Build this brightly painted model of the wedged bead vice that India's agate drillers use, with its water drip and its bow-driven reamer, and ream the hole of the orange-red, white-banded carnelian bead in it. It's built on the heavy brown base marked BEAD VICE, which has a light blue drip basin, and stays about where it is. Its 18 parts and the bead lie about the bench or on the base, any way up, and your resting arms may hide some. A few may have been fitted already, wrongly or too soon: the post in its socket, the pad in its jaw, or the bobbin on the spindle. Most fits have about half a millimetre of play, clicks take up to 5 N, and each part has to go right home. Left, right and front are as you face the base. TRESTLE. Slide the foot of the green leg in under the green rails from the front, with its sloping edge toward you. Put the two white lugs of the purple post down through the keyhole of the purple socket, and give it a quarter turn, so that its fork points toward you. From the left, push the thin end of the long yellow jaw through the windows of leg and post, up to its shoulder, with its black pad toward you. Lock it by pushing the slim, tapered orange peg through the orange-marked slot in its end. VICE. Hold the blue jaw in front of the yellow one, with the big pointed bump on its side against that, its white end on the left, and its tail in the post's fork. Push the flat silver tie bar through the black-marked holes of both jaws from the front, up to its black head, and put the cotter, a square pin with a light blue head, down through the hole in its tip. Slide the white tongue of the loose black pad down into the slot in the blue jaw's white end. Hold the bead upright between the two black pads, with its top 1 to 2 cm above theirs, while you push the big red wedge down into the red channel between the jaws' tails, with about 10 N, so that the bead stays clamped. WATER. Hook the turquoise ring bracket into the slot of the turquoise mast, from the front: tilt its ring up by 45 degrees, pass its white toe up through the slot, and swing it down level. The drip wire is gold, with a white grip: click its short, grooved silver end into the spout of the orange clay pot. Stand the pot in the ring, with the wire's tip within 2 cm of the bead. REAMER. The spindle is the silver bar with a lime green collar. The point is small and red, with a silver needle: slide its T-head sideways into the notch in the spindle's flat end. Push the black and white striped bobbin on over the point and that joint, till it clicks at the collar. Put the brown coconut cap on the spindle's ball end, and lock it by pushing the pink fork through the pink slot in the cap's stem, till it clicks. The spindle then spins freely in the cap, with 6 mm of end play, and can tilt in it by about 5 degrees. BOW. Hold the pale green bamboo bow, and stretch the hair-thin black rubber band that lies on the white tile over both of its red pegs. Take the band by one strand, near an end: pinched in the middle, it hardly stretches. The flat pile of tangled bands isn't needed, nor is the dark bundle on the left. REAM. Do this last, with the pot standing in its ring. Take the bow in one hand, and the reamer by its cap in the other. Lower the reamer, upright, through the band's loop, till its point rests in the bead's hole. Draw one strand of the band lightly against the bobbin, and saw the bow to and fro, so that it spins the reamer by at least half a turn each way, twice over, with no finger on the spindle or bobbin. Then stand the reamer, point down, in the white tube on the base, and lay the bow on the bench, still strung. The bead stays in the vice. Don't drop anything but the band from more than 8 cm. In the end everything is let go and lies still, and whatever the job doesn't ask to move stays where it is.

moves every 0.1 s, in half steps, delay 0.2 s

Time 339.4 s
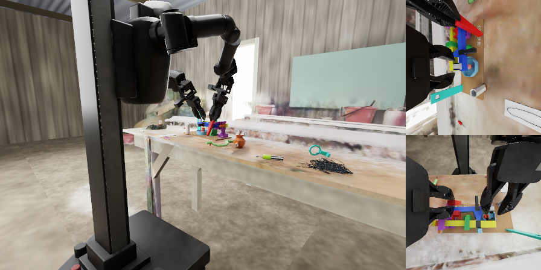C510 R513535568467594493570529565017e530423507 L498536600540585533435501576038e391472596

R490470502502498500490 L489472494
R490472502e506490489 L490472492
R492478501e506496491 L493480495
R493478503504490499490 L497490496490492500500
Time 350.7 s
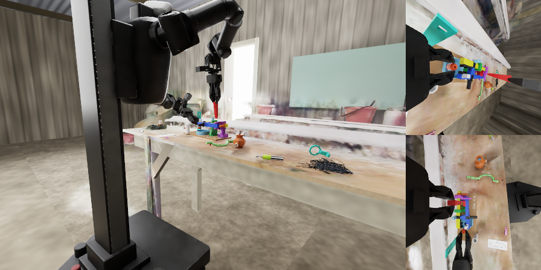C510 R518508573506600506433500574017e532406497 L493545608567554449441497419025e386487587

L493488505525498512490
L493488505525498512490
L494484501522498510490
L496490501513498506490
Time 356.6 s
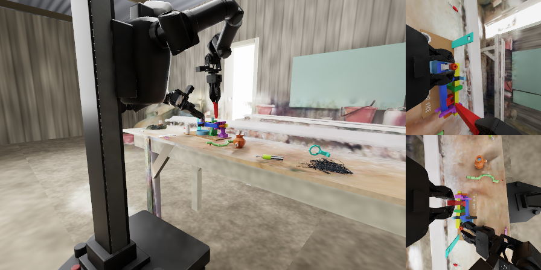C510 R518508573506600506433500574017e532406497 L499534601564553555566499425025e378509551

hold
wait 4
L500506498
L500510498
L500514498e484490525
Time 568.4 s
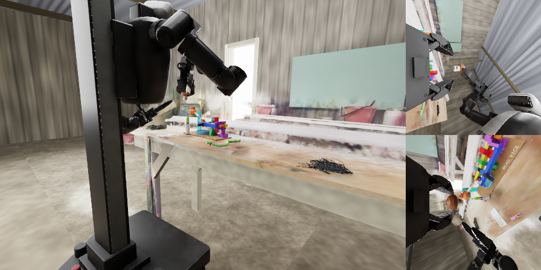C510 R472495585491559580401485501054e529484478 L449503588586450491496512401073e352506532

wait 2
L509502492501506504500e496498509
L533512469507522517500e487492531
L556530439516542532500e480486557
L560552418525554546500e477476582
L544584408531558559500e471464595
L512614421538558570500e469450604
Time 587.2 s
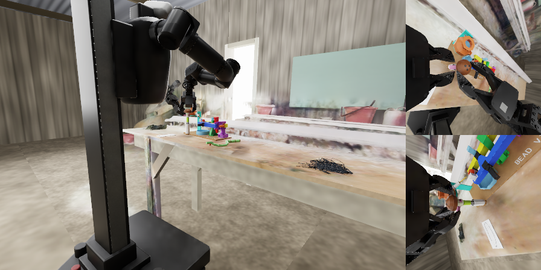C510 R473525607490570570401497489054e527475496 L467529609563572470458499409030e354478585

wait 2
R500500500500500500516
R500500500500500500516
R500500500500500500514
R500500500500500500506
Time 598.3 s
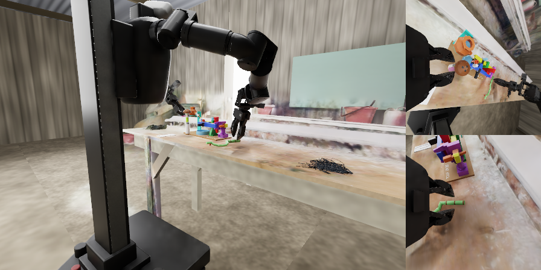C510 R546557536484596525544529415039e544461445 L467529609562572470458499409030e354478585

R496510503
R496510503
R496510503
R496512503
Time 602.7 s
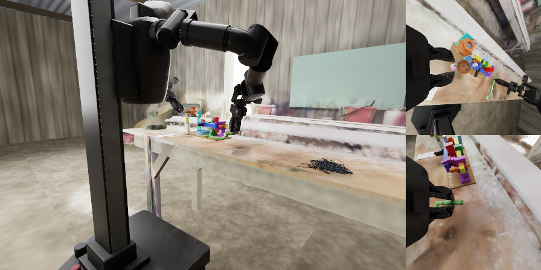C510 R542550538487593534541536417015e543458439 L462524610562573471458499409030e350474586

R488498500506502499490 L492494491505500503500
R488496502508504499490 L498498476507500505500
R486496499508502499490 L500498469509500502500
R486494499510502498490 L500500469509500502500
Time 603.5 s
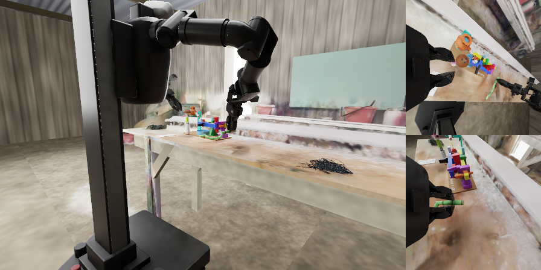C510 R537547539491589545539545420015e542455431 L460521604560577478459506409030e345472585

R483498497506502499490 L499500472507500503500
R484496499508502499490 L501498471507500503500
R483498497508504499490 L500500467507500505500
R481498497508502499490 L502500469509500504500
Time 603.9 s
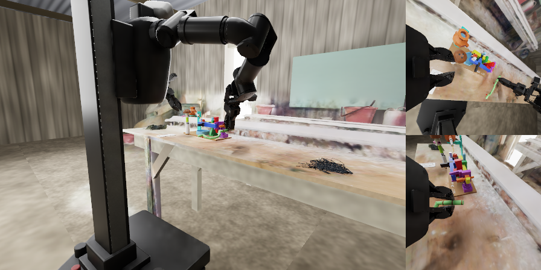C510 R535545540494586551539549422015e541453428 L460521598559579482459510409030e345471584

R481498495508502500490 L504498467509502502500
R483498497508502500490 L502498467507502503500
R483498497508502499490 L502498467507500503500
R484498499506502499490 L503498471507500503500
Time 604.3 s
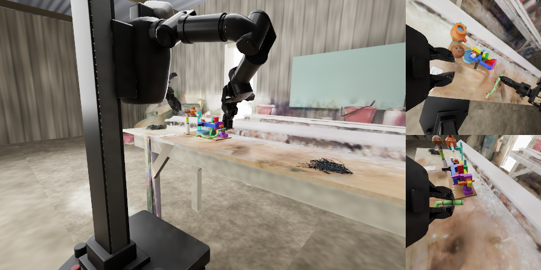C510 R533544540496582557537554425015e540451425 L460521593556582487459514410030e346472585

R483498497506502499490 L502498469507502503500
R484496499508502499490 L503496471509502502500
R481498497508502499490 L504496467509502502500
R481498497508502500490 L504498467509502502500
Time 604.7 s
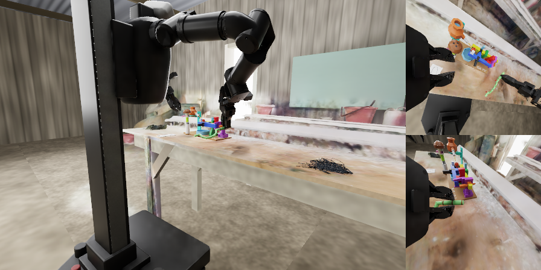C510 R531542540499579562537558427015e539450424 L460520587554584492459517410030e349474586

R481498497508502500490 L504498467507502503500
R483498497508504499490 L504498467507500503500
R481498497508504499490 L504496467509500502500
R481498497506502501490 L504498467506502501500
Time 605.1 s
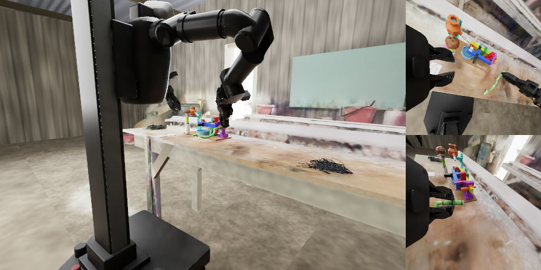C510 R528541541501574567536562430015e538450422 L460520582552585496459521411030e354476587

R483498497506502501490 L502498469507502503500
R486496499508502499490 L501496473509500504500e539430556
R481498497508502499490 L501490484513496504500e552422559
R481498497508502499490 L500488480513496506500e561432554
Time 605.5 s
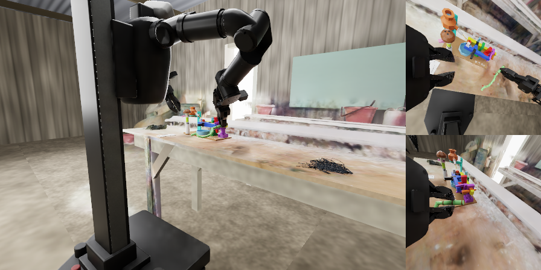C510 R526539541504570571535566433015e538450421 L461521574552586498457524413030e359475590

R479498498508502500490 L499486472513496506500e567446544
R480498500508502500490 L502486469513498506500e570454536
R480498500508502499490 L502488467511498506500e565454531
R482498499508502500490 L501494473509500504500e550456525
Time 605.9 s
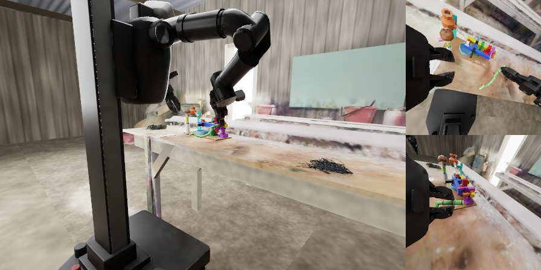C510 R524538541507565576535569437015e537451420 L461520570550587504458528414030e367466597

R479496498508502500490 L505508481509500504500
R480494500510504498490 L507516480509500504500
R474494501512504500490 L508522476505502505500
R471496499512502500490 L508520476505500503500e540474509
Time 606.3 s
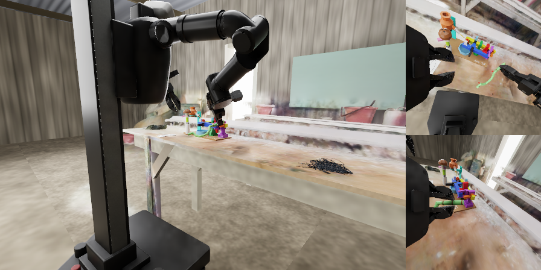C510 R522536542510560580534573441015e537453420 L462520565548587511458533415030e378459601

R473496499512502500490 L508520476507500503500e542470508
R477498498508504500490 L503516483507502505500
R475496499512504500490 L500510490
R470490502516504497490
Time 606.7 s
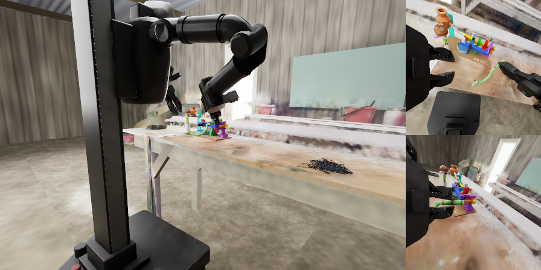C510 R518534542513552584534578447015e535457420 L464523560546588515458536417030e386456603

R467494498516506497490
R469496498514506499490 Le501480504
R469496498514504499490 Le501476506
R469492500516506499490
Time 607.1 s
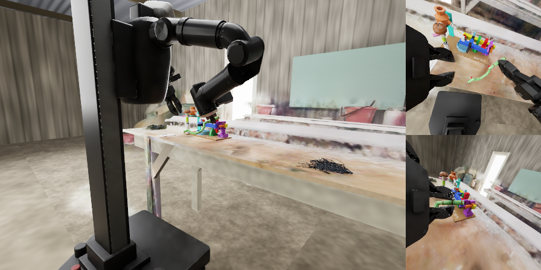C510 R514530543518541589534582455015e533465421 L464524559545588515457536417030e388456603

R467492500518506499490
R469494500516504497490
R471496499514504497490
R472492501516506497490
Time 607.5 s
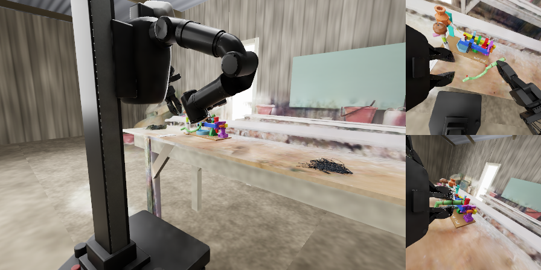C510 R509527544523529593535587465015e528474422 L464524560545588515457536417030e388453603

R468490502518506499490 Le501480504
R469494500516506499490 Le501478504
R471494499516506497490
R472490501516504497490
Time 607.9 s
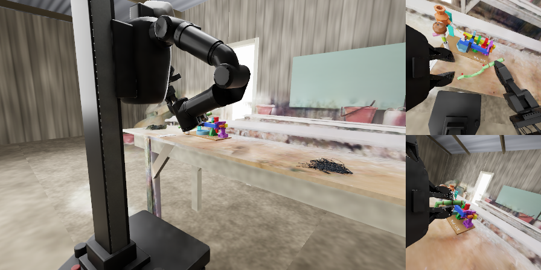C510 R504524544528516595536590474015e522483424 L464524560545588515457536417030e388452604

R470490502516504497490
R474490501516506497490
R472490501516506497490
R472488503518506497490
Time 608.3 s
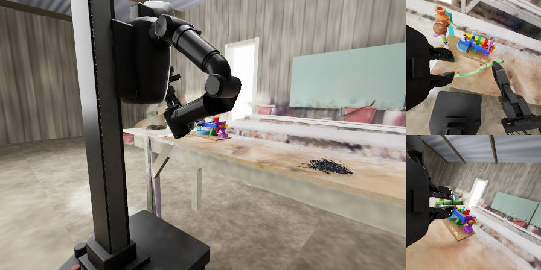C510 R499521545532504595537591484015e515491426 L464524560545588515457536417030e388451604

R472488503518506497490e443534499
R474488503516506497490e442528495
R487498498508504499490 Le500486502
R489496498508504499490 Le502486502
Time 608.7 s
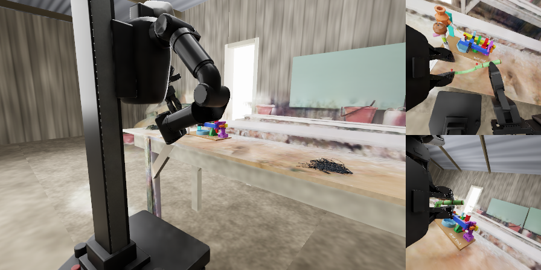C510 R494518546536491593539592494015e506498428 L464524560545588515457536417030e388450604

R486492501512504498490
R478490502512504498490e452516495
R482494501510504498490e449514489
R487496498510504498490
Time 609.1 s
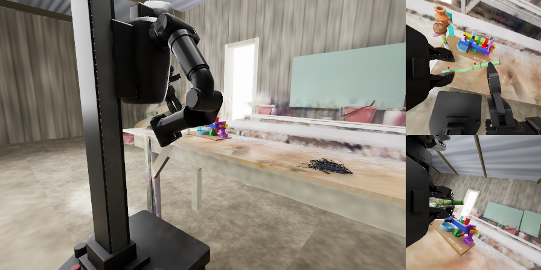C510 R491516546538483591541591500015e499501429 L464524560545588515457536417030e388449604

R490496500508504499490
R490496500506502499490
R488494500506502499490e464504491
R490496500506502499490e459504487
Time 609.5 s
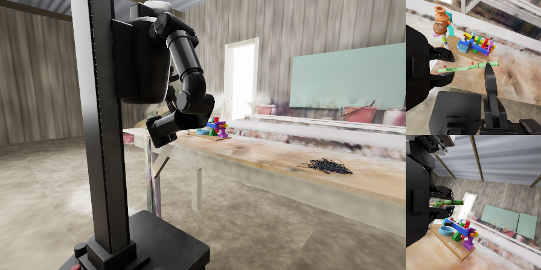C510 R489515546540476588542591505015e491503428 L464524560545588515457536417030e388449604

R493498497506504499490
R494498499504504499490
R490496500506502499490
R490496500506502499490
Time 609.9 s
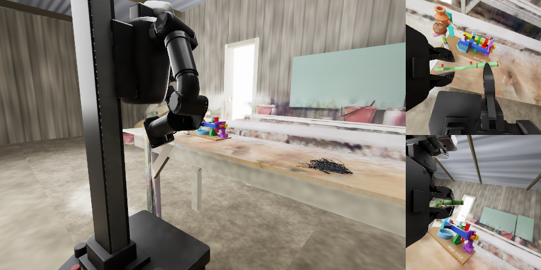C510 R487514546542472587543590508015e486504428 L464524560545588515457536417030e388449604

R490498502504502499490e466502494
R490494502506502499490e464500491
R495498497506504501490
R492498500
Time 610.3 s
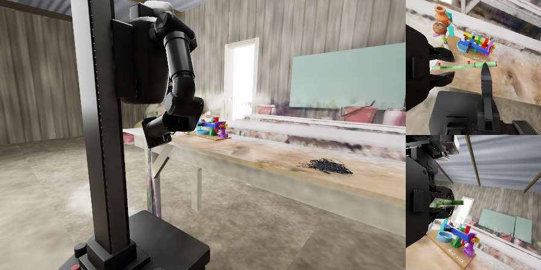C510 R485513547542468585544589512015e481505428 L464524560545588515457536417030e388449604

R490496500504502499490
R490496500506502499490
R492498501e473500497
R496498501e478498492
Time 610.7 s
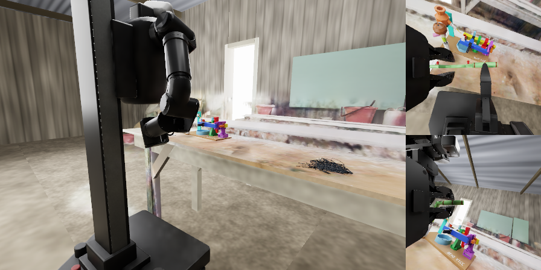C510 R484512546544465583545588514015e477506429 L464524560545588515457536417030e388449604

hold
hold
R496498499
R496498499
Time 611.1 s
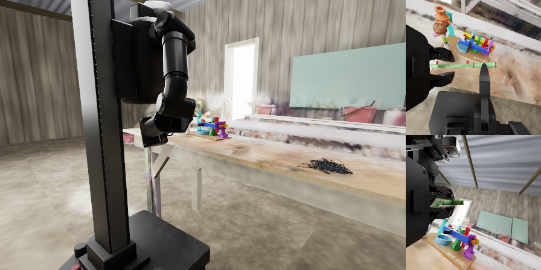C510 R484512547544464582545588514015e475506428 L464524560545588515457536417030e388449604

hold
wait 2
L507510503
L511518504
L509522502
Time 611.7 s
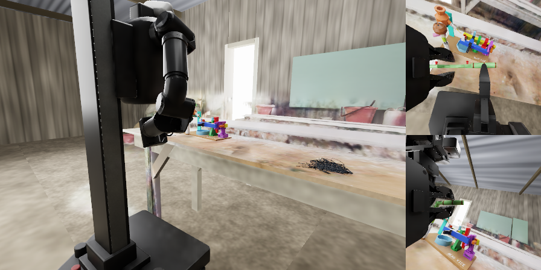C510 R484512546544464582545588515015e474506428 L465524560545588515457536417030e388449604

L506520501
L506516501
L502510500
L502510500
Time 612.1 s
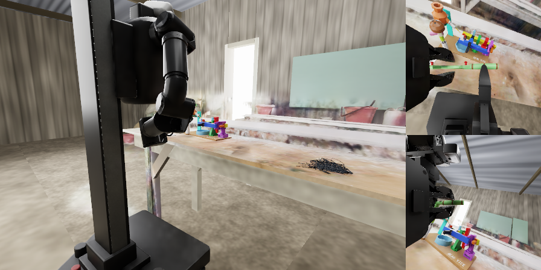C510 R483512546544464582545588515015e474506428 L467528561545588515457536417030e389451604

L504512501
L504512501
L504512499
L502510500
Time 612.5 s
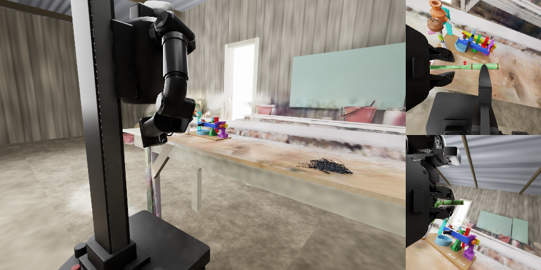C510 R483512546544464582545588515015e474506428 L468529561545588515457536417030e390452603

L500508498
L500504500
hold
hold
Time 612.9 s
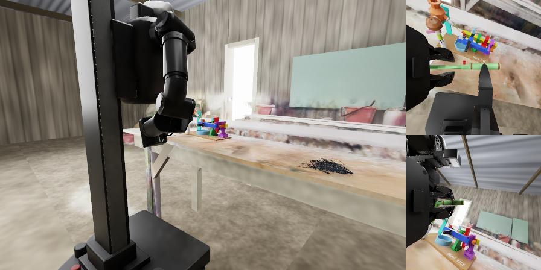C510 R483512546544464582545588515015e474506428 L468531561545588515457536417030e390453603

hold
L500502498502500500470
L500500498500500500470
L497502496498500500480
L500500500500500500489
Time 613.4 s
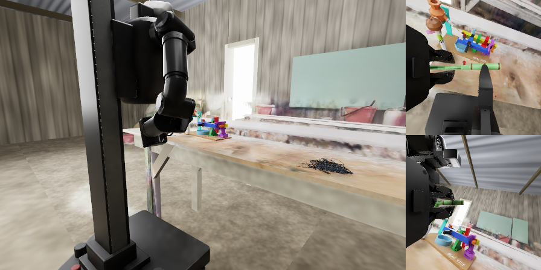C510 R483512546544464582545588515015e474506428 L468531561545588516457537417016e390453603

L500498500500500500489
L500498500500500500489
hold
hold
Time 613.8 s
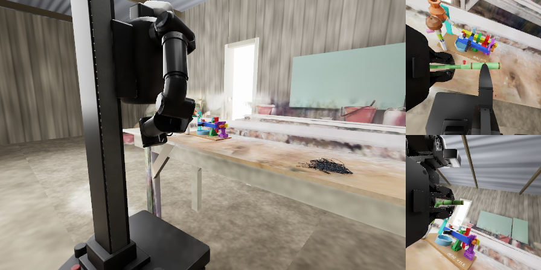C510 R483512546544464582545588515015e474506428 L468531561545588515457536417011e390453603

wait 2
R500500502500500500522
R500500502500500500522
R500502500500500500518
R500502500500500500507
hold
